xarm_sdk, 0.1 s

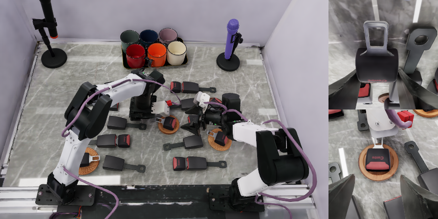R 291 -120 91, 25 92 -31, 97 -26 0, 68. L 339 88 27, -1 1 -100, -100 4 1, 51. Camera -165 12 963, 49 -4 -87, 2 -100 6
right.set_servo_cartesian([291.1, -119.5, 91.1, 180.0, -71.7, 75.0])
right.set_gripper_position(653)
left.set_servo_cartesian([338.8, 87.9, 27.1, 179.1, 0.7, -92.2])
left.set_gripper_position(485)

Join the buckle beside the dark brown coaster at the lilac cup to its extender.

right.set_servo_cartesian([291.0, -119.4, 91.2, 180.0, -71.7, 75.0])
left.set_servo_cartesian([341.5, 86.3, 52.1, 179.8, 0.1, -85.3])
left.set_gripper_position(84)
